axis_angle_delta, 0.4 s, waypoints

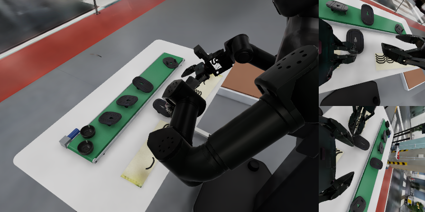R 423 -147 88, 70 31 -64, 41 -91 1, 96. L 384 -15 33, 25 -49 -84, -95 6 -31, 4. Camera 113 645 799, 33 -62 -72, -88 -47 0

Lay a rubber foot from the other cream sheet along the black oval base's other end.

right position: 0.4 3.1 -0.7; rotation: 0.12 0.09 -0.99 4.4
left position: 0.3 -0.1 -0.9; rotation: -0.07 0.01 1.00 0.8; gripper: 1.7
